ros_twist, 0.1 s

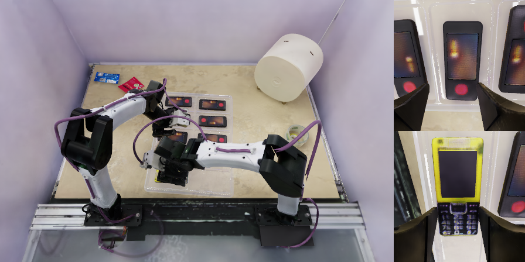R 138 84 54, 2 42 -91, 100 -8 -2, 55. L 340 127 51, 1 -48 -88, -99 11 -7, 65. Camera -111 11 859, 48 -1 -88, 0 -100 1

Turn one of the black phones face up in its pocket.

right_twist: {linear: {x: -0.002, y: 0.003, z: -0.001}, angular: {x: 0.03, y: -0.01, z: 0.03}}
right_gripper: {position: 0.042}
left_twist: {linear: {x: 0.000, y: 0.001, z: -0.005}, angular: {x: 0.00, y: 0.00, z: 0.00}}
left_gripper: {position: 0.065}
